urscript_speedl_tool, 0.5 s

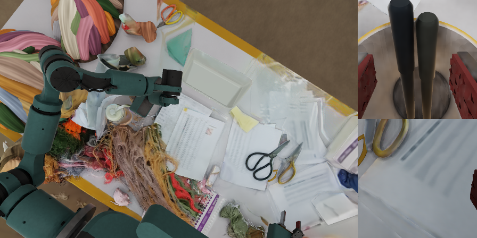R 432 843 -300, 44 64 63, 83 -2 -56, 57. L -172 843 194, -53 81 26, 51 6 86, 35. Camera 972, 0 99 11, 100 0 0

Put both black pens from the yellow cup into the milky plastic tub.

speedl(in_tool([0.000, 0.000, 0.000, 0.00, 0.00, 0.00]), a=5) # right
rq_move(91) # right
speedl(in_tool([-0.013, 0.002, 0.023, 0.00, 0.00, 0.00]), a=5) # left
rq_move(156) # left
